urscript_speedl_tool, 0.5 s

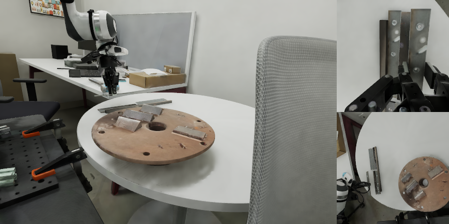R -237 233 841, 16 96 -21, -63 26 73, 24. Camera 298, 3 34 94, 100 -9 0

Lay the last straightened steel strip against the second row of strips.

speedl(in_tool([0.000, 0.009, 0.029, 0.01, -0.01, -0.01]), a=5)
rq_move(255)
